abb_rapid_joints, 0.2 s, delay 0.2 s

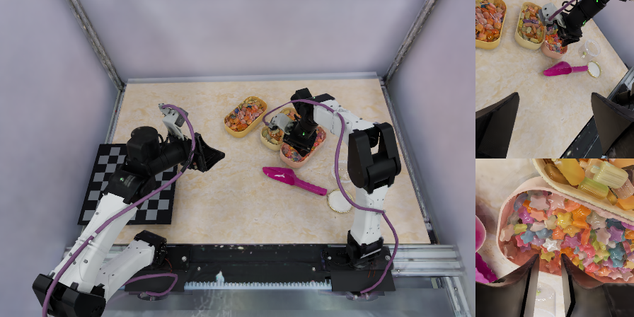R joints 19 116 89 -56 -8 -48, 367 -176 52, 6 19 -98, 93 -38 -2, 26. L joints -21 48 47 -18 27 -20, 240 125 273, 63 -72 -29, -57 -68 47, 86. Camera -171 20 953, 49 3 -87, 1 -100 -4
T_ROB_R: MoveAbsJ [19.0,115.5,89.0,-56.3,-8.2,-47.8], vmax, fine, tool0;
T_ROB_R: g_MoveTo 25.9;
T_ROB_L: MoveAbsJ [-20.7,48.1,47.3,-18.0,26.9,-20.1], vmax, fine, tool0;
T_ROB_L: g_MoveTo 85.8;

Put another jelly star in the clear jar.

T_ROB_R: MoveAbsJ [19.3,116.0,89.2,-55.4,-8.1,-47.0], vmax, fine, tool0;
T_ROB_R: g_MoveTo 26.0;
